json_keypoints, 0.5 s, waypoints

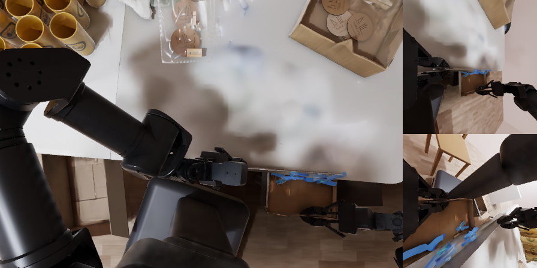R 178 -272 -35, -33 73 -61, 94 22 -25, 3. L 251 -34 28, 19 -68 -71, -97 -26 -1, 3. Camera 265 124 851, 5 -3 -100, 33 -94 4
{"right": {"points": [216.7, -359.5, 37.8, 166.8, -274.9, -32.0, 188.3, -269.9, -37.7]}, "left": {"points": [228.4, 47.7, 113.3, 240.0, -37.0, 28.3, 262.5, -31.0, 28.5]}}

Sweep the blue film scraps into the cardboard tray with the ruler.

{"right": {"points": [216.5, -359.6, 37.8, 168.0, -274.7, -32.4, 186.9, -270.4, -37.5]}, "left": {"points": [212.8, 42.7, 132.2, 225.6, -41.9, 47.5, 244.9, -36.7, 47.6]}}
